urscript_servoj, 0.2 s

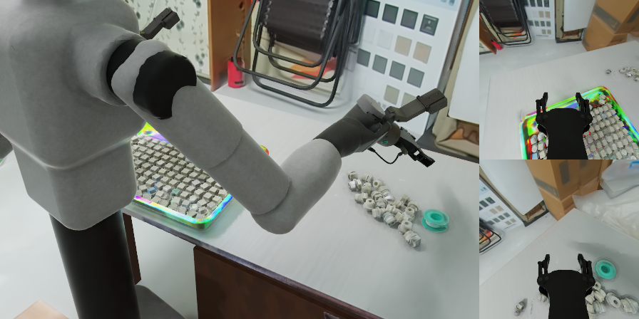R joints 33 22 -20 -65 60 24 -38, 666 -369 132, 77 -27 -58, -46 -86 -23, 72. L joints 7 15 -1 -125 -20 62 2, 471 223 208, 81 -13 -58, -15 -99 1, 72. Camera -366 -699 777, 62 55 -56, 66 -75 0
servoj([0.5688, 0.3780, -0.3412, -1.1385, 1.0514, 0.4213, -0.6617]) # right
rq_move(0) # right
servoj([0.1163, 0.2640, -0.0177, -2.1890, -0.3481, 1.0874, 0.0420]) # left
rq_move(0) # left

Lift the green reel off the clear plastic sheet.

servoj([0.6280, 0.3938, -0.4127, -1.0427, 1.1824, 0.3709, -0.8309]) # right
